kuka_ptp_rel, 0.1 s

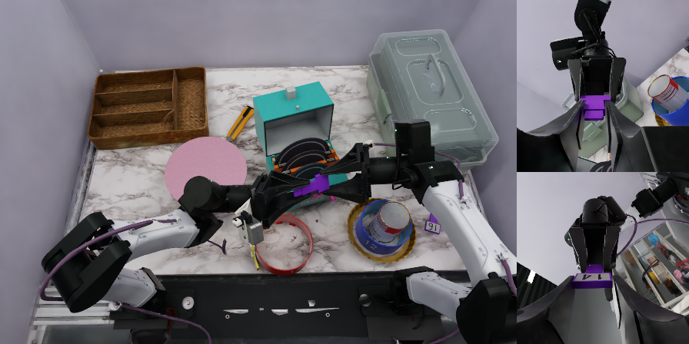R joints 8 64 51 -34 -68 79, 198 -104 276, 10 96 -27, -59 -16 -79, 38. L joints -49 80 31 73 48 37, 167 -48 288, -16 -95 27, -60 -13 -79, 20. Camera -156 38 956, 48 0 -88, -1 -100 -1

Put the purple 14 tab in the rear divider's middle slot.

R: PTP_REL {A1 0.04, A2 -0.53, A3 -0.53, A4 0.91, A5 0.26, A6 1.07}
R: GRIP(57.3)
L: GRIP(0.2)
